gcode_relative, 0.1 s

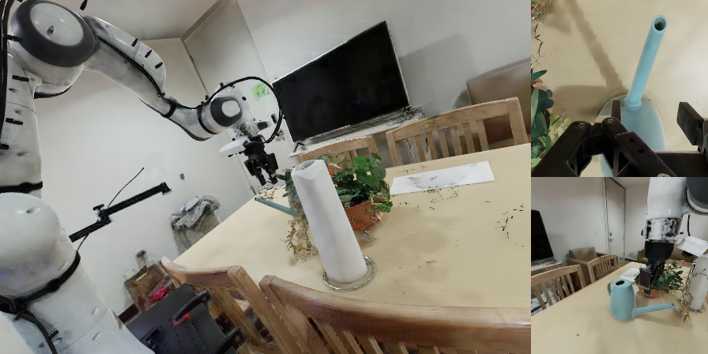R 577 205 206, 0 -1 -100, -16 99 0, 53. Camera 161 -553 418, 47 86 -21, 76 -51 -40

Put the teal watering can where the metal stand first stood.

G91 G1 X0.0 Y0.0 Z0.0 A0.0 B0.0 C0.0 S53.7
